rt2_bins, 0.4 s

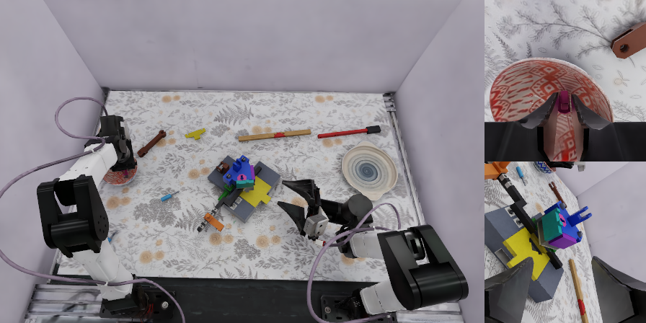R 282 -96 151, 18 98 1, 58 -12 81, 65. L 413 420 39, 35 30 -89, 30 -93 -19, 15. Camera -5 10 909, 46 2 -89, 2 -100 0

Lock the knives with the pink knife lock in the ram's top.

0 128 128 128 128 128 128 79 128 128 128 128 128 128 255
